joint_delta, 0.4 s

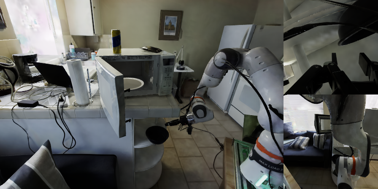R joints -42 47 2 -122 118 124 -146, 538 -234 91, 86 27 -44, -9 92 39, 43. Camera 269 659 767, 45 -79 -42, -86 -51 2

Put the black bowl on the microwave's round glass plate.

R519580517576561500477501
